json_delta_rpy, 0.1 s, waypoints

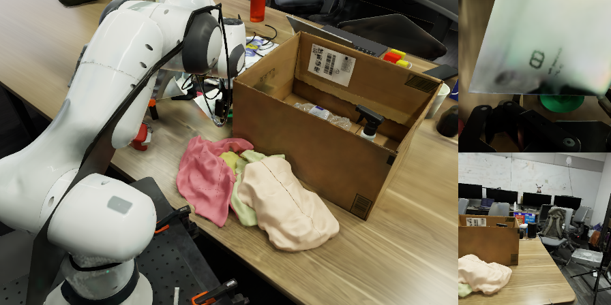R 537 469 25, 0 0 -100, 91 42 0, 88. Camera 41 -386 845, 35 61 -71, 87 -50 0

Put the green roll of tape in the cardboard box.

{"arm": {"position": {"x": -0.4, "y": 0.8, "z": 2.5}, "rotation": {"roll": -0.1, "pitch": -0.3, "yaw": 0.1}, "grip": 1.00}}
